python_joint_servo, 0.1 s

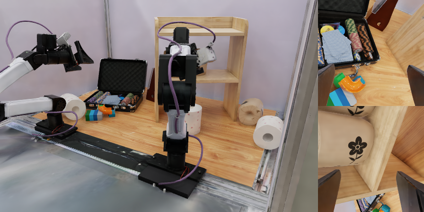R joints 24 52 52 -22 15 71, 307 -185 292, 92 12 -38, -28 -48 -83, 73. L joints -5 11 36 -33 0 -27, 190 271 280, 99 -10 -14, -3 -89 46, 91. Camera -668 -616 553, 80 45 -38, 49 -87 0
right.servo_j([0.425, 0.915, 0.906, -0.388, 0.267, 1.236])
right.gripper.move(0.073)
left.servo_j([-0.093, 0.193, 0.635, -0.580, -0.004, -0.473])
left.gripper.move(0.091)

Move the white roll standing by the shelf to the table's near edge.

right.servo_j([0.342, 1.044, 1.052, -0.743, 0.237, 0.972])
right.gripper.move(0.066)
